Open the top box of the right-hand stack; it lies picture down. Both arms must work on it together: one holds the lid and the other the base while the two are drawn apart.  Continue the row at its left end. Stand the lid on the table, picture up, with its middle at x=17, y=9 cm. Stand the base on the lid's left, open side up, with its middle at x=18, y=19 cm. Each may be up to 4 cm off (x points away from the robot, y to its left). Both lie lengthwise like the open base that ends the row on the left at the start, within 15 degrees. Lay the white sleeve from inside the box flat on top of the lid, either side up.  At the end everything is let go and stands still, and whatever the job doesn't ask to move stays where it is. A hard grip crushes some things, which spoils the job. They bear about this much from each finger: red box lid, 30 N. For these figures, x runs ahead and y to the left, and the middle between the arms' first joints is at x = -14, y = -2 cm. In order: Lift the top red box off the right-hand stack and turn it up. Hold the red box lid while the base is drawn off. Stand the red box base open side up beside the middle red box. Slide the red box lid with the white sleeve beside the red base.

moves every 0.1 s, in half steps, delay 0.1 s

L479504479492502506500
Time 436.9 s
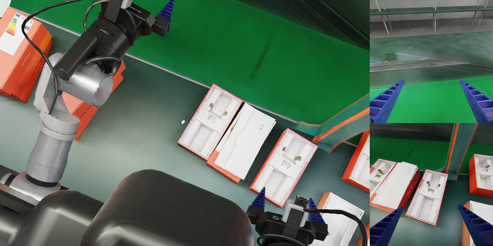C579 R555760261520559579597499477104e525696146 L481731372549527583586500449104e421726256

L457508458486506512500
L428508435479508517500e400480496
L410510417470510521500e382468495
L407510410470512526500
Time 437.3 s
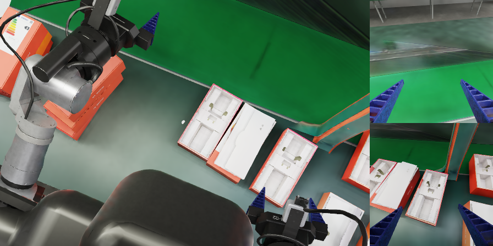C579 R555760261520559579597499477104e525696146 L471733362550543576583500445104e409723255

L406508412472510525500
L406512412469510524500
L404510413469510524500
L410508421473508522500
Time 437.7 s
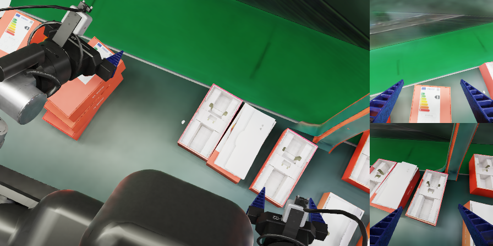C579 R555760261520559579597499477104e525696146 L452736342546567558578501437104e390715253

L418510429477508520500
L439508448483506515500
L457504463487504511500
L480500481494502505500
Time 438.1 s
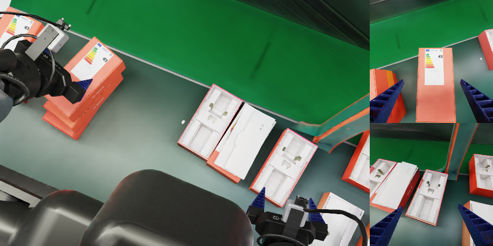C579 R555760261520559579597499477104e525696146 L438738330540580545575500434104e380707251

L492500497
hold
hold
L500530491511500490500
L502560481522500481500
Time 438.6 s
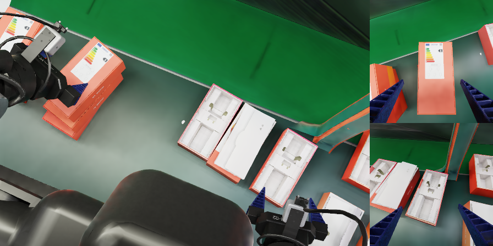C579 R555760261520559579597499477104e525696146 L436739328540580544574500432104e380706247

L498574474514496484500
L497572486508496489500
L502566495504498494500
L501568497
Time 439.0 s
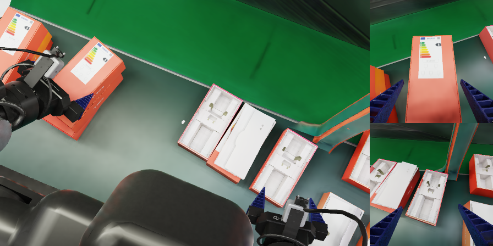C579 R555760261520559579597499477104e525696146 L436752325547571553574501433104e387710228

L503544501
L502524499
L503508501500500500480
L503504501500500500480
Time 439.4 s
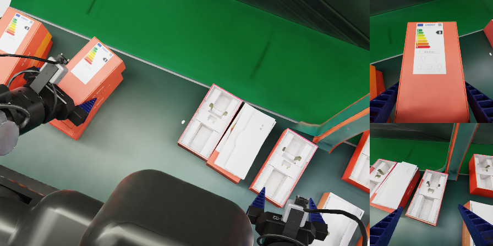C579 R555760261520559579597499477104e525696146 L437760325547571553574500433104e389712226

L501502502500500500488
L500502500500500500493
L500500500500500500493
L500500500500500500493
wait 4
R492490506506492495500 L509476509
R485478510513486489500 L515450517
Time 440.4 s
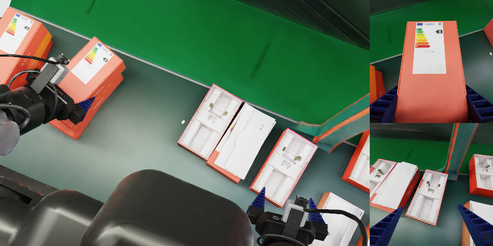C579 R554760261519557580597498478104e526696145 L437760325547571552574500433091e389712227

R475470512517478485500 L534436510494504492490
R468462516522472481500 L546444493485506487490
R464460518525470479500 L552468470475508481490
R464462518523468480500 L558486454471510476490
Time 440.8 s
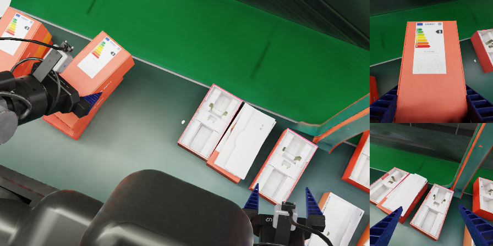C579 R549752265511542590599488493104e532692143 L444750324553572544572488432091e387712235

R467462518523468478500 L554498447468508476490
R466458521525470479500 L556500446465508475490
R465464519525470479500 L552498448465510475490
R467468518525468479500 L550494451465510475490
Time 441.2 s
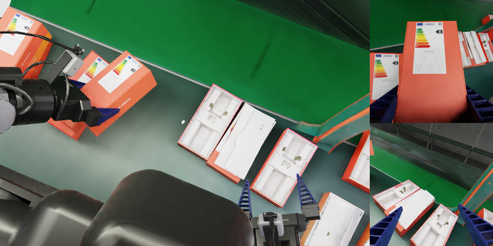C579 R542743269495524597595472512104e542690143 L456750312569569522563458434091e387713239

R469470519525468479500 L544492454465508475490
R471474519524470477500 L541488456465508475490
R470478517524470477500 L537486457465510475490
R470482517525468479500 L533482459465510475490
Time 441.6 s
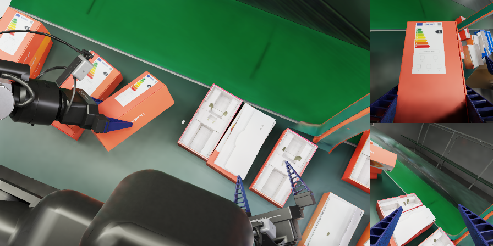C579 R536736273476508597585453525104e554692147 L465748302582558500548432445091e389715243

R473488518525468479500 L528480462465508475490
R475490517526470476500 L526478463465508475490
R476494514526470476500 L524476464464508473490
R476498514525470479500 L523474464464508473490
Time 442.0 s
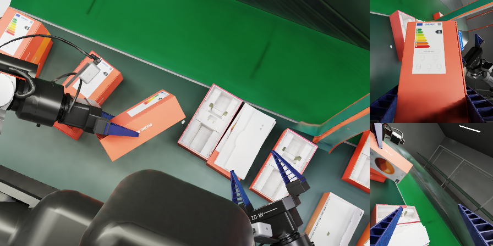C579 R530733276455496589569435532104e563696156 L471743294590539482530412462091e392717247

R478504513525470479500 L523476464464510476490e502500517
R478506513525468479500 L523476464464510476490e498498519
R480506514524468477500 L520480468467508478490
R480506514526470476500 L519480471472508478490
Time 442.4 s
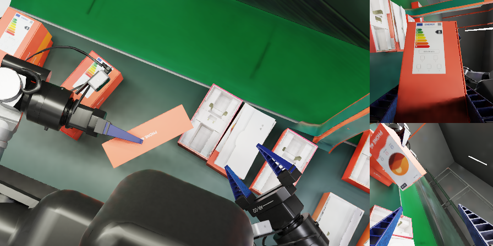C579 R525733279434489575550419532104e571701168 L476738286594515469511402486091e394718250

R478506515527470478500 L514482480479506484490
R478506515525470479500 L508488485485504487490e494494510
R478504515524470477500 L505492491492502493490e481488511
R478504515524470477500
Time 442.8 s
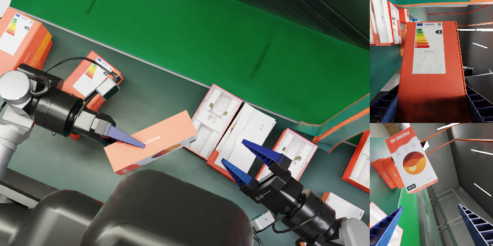C579 R520733281418489556529407524104e576705183 L479735282594500465500400499091e395719251

R478504515527470478500
R480506514527470478500
R482506513522472481500
R482504513521474483500 Le484490508
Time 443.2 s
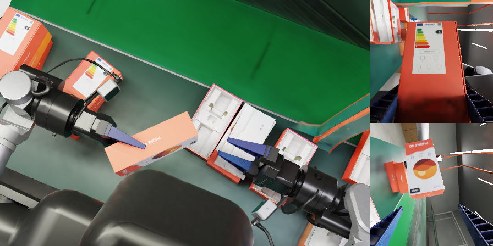C579 R515734284406495534509401510104e579707197 L479735282593500464500400500091e394718251

R487502509516482488500 Le480488510
R491502509511488490500
R495502503505492496500
hold
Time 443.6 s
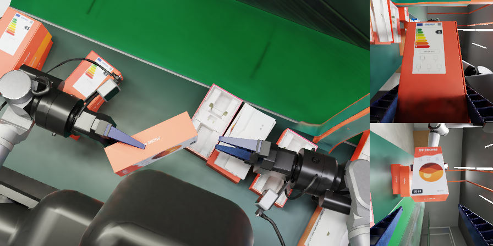C579 R513735285403500522500400500104e579706207 L479735282593500464500400500091e392717252

hold
hold
hold
hold
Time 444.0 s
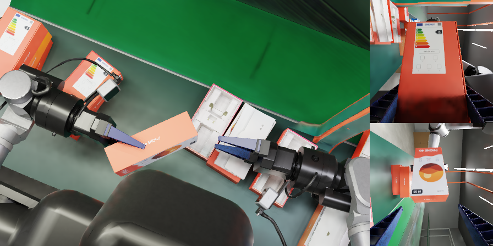C579 R513735285402500522500400500104e579706208 L479735282593500464500400500091e392716252

hold
R468502507 L501500502500500500504
R435502516
R420498515
R425498515
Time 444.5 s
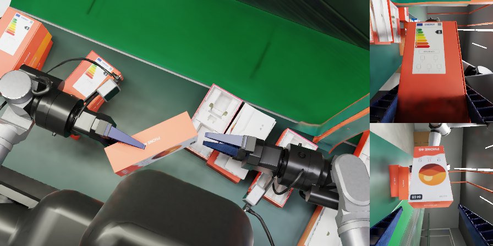C579 R505735288402500522500400500104e577708209 L479735282593500464500400500091e392716253

R425498515
R425498515 Le489492505
R451498509 Le487492506
R477498502
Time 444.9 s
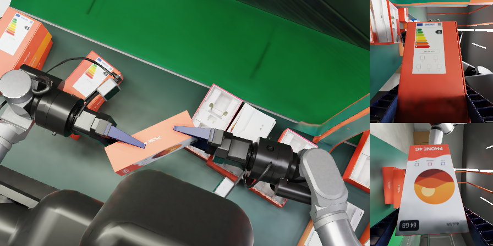C579 R490735291402500522500400500104e572712211 L479735282593500464500400500091e391716253

R492500502499500498480
R496498500499500498480
R500500500502500499489
R500500500502500499493
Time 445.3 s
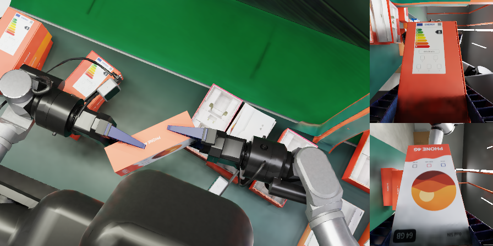C579 R488735291402500521500400500091e572712212 L479735282593500464500400500091e391715253

R500500500500500500493
R502500499500500500493
hold
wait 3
L500500500500500500514
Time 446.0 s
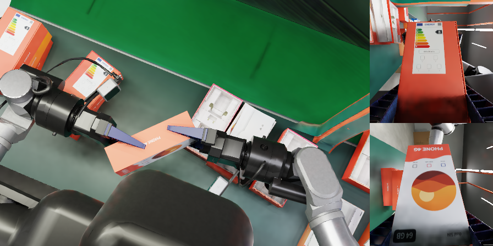C579 R488735291402500521500400500091e572712212 L479735282593500464500400500091e391715254

L498500501500500500513
L499500498500500500509
hold
hold
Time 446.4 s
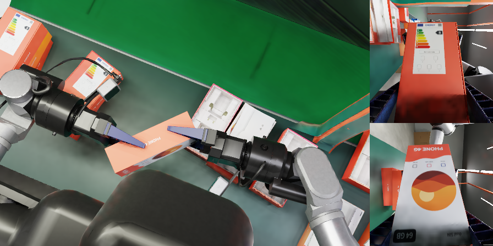C579 R488735291402500521500400500091e572712212 L479735282593500464500400500103e390715254

hold
L479500521
L459500544
L456500555
L453504550504498503500
L446506549509500505500
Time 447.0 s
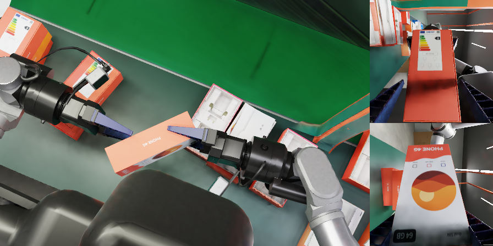C579 R488735291402500521500400500091e572712212 L471735290593500464500400500103e389713260

L466504530506500504500e480474532
R495522480494500496490 L482506509510498506500e471474510
R490542461488500495490 L480518492514500511500
R486548449486498494490 L480516490516500510500
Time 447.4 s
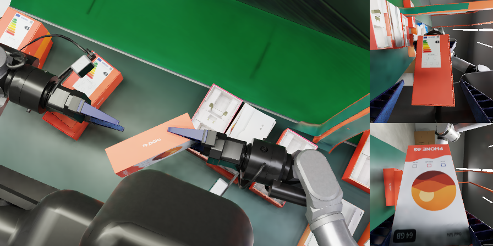C579 R488738289402502522498400503091e572712210 L464737294593506465504400493103e385709264

R487548451486498494490 L481514489520500510500
R486550449488498493490 L480516483524500513500
R485548452488500495490 L482514482521500512500e465472475
R485546452487500495490 L482514482521500512500e469472473
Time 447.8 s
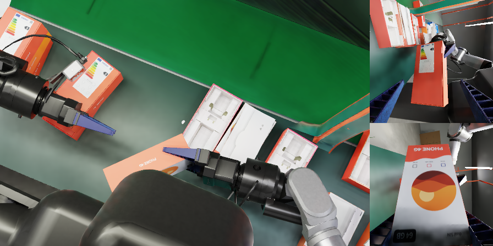C579 R486748279403509521494401513091e572712204 L460740292593519467512403478103e380705259

R485550447486498494490 L483518479522500514500
R486546449486498494490 L482516482521500512500
R487546451486500494490 L482514482521500512500
R486550449486500494490 L482516482522500514500
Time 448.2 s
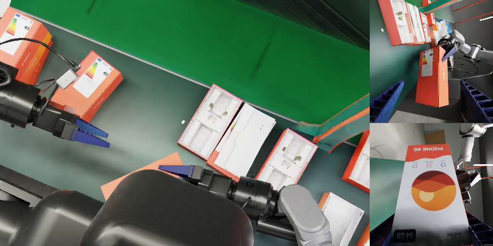C579 R483758270403515520490403523091e572712199 L457743288590532472521409463103e375700253

R486548449486498494490 L482514482521500512500
R486550453485498492490 L481516480524500513500
R484556454482500491490 L479520479528500515500
R486540467487500495490 L485512483519500511500
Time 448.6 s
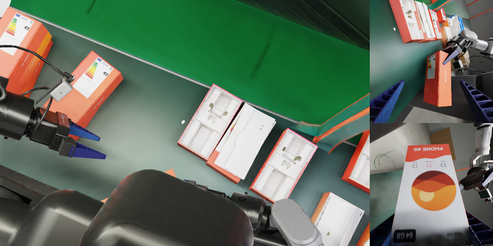C579 R481767262404521519485406532091e572712196 L454747285587543477528418451103e371697246

R479530503481498494490 L484512481520498510500
R469532537474498488490 L479520479529498515500
R468524553472498485490 L475522472531500518500
R470520553470498484490 L474520475531500518500
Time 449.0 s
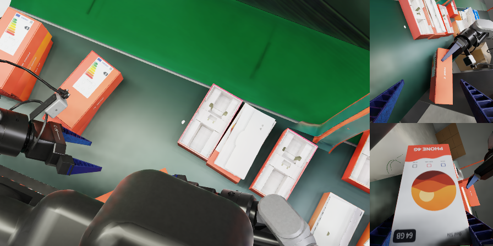C579 R477775262406530515480414547091e571713201 L449751281582555487536431437103e369692235

R476512543472496485490 L476520474530498516500
R484508530472496485490 L475520472530498516500
R490508520470496484490 L475520472531500518500
R490504516471496485490 L474520475531500518500
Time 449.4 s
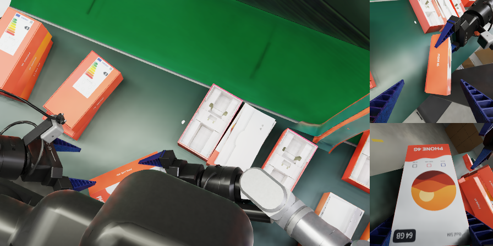C579 R472778272410544505471433568091e572709222 L443756276573568504545456422103e372685217

R492504515472496485490 L476520474530498516500
R494506514472496483490 L478522473529498515500
R494508516472496483490 L481526474528498511500
R496510515470496484490 L482530477525498506500
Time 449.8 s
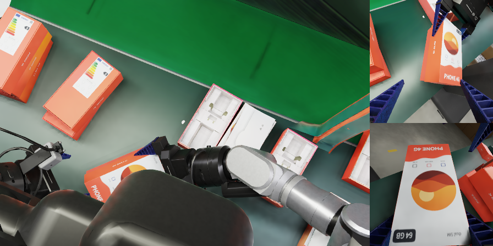C579 R470779275415553493465454582091e569703238 L438761271565573521549482415103e378677203

R495512513470498484490 L506528486514498502500e374380646
R500508509484498490490 L490530469512502503500e360370796
R502504504 L482524467507502496500e409414774
R500508504485500492490 L464534468515504495500e453468699
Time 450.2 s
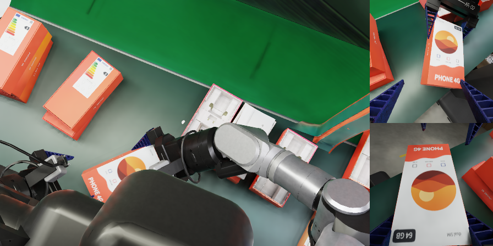C579 R469780277420557483461471587091e562699248 L440765271564571530550492414103e365664221

R498514510473500486490 L465546470522508487500e485524623
R498516514470498484490 L481554471521510479500e502570555
R501520515473498486490 L493562481517510476500
R502524513479498488490 L500564491518508473500
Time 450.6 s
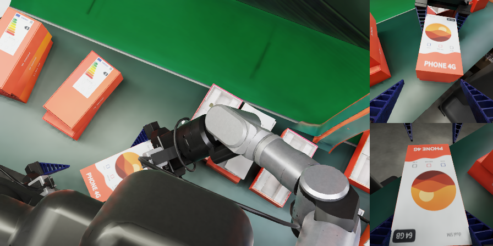C579 R468782279424559471459492591091e553699253 L436773267573557537547498412103e361669243

R504518509489500492490 L496544495511506486500
R504510507 L496538495507506488500
R504510505 L500536496511506481500
R503510501 L498542496510506484500
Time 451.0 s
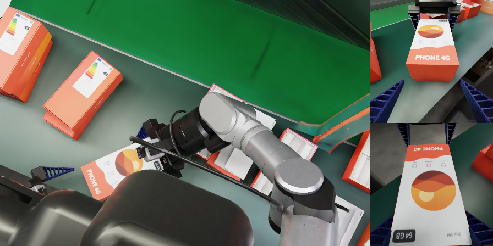C579 R468785280427559467459500591091e544699256 L436782266582542538543499410103e365684243

R502508499 L496528497505502493500
R502494499 L496512500
R502484499
R503482501
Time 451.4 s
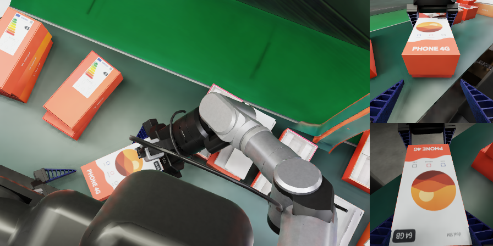C579 R468785280427559467459500591091e544699256 L436786265585536539542500409103e369693242

R502490499
R502494499
R504492498
R504490500
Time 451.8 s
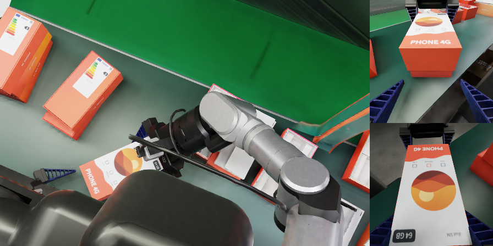C579 R468782280427559467459500591091e547698256 L435786265585536539542500409103e369693242

R503492501
R503492501
R503494501
R504498500
